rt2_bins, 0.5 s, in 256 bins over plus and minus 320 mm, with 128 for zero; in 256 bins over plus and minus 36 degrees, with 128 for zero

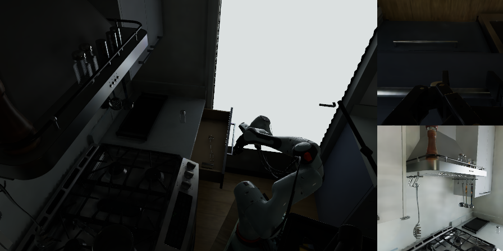R 291 -557 -87, 39 16 -91, -34 94 1, 52. Camera -52 642 1205, 38 -65 -66, -86 -51 0

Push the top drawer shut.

0 150 135 128 129 128 128 103
